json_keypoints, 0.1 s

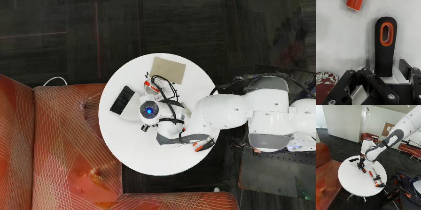R 640 34 20, 0 0 -100, 40 92 0, 60. Camera 578 179 1422, 3 -16 -99, -99 -15 -1
{"arm": {"points": [639.6, 34.4, 140.0, 623.6, -2.8, 20.1, 655.7, 70.8, 19.9]}}

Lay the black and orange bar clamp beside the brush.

{"arm": {"points": [638.8, 35.2, 155.5, 622.5, -1.9, 35.7, 654.5, 71.3, 35.3]}}
